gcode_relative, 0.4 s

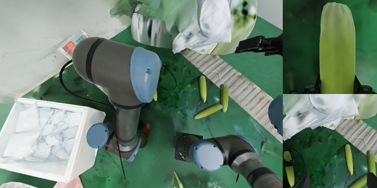R 377 -300 672, 48 2 -88, 1 -100 -2, 87. L 437 32 140, 1 2 -100, 30 -95 -2, 46. Camera 77 4 1003, 28 12 -95, 16 -98 -8

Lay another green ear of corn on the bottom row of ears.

T1 G91 G1 X0.0 Y0.0 Z0.0 A0.0 B0.0 C0.0 S87.6
T2 G91 G1 X-3.3 Y10.1 Z3.0 A0.0 B-0.4 C1.2 S22.3
